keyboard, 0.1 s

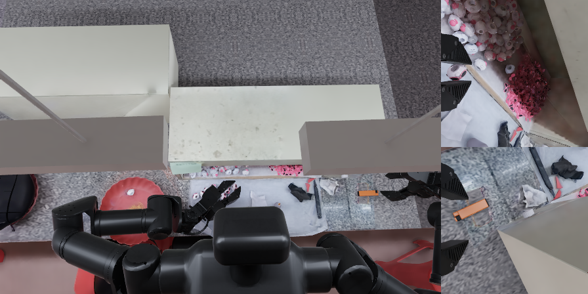R 608 1174 222, -30 94 14, 41 -1 91, 60. L 53 1198 218, 58 59 56, 69 1 -73, 23. Camera 1283, 0 95 30, 100 0 0

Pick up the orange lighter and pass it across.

R> f10 s3 k1 q5 l2 x11 L> d21 f3 w16 q6 x10
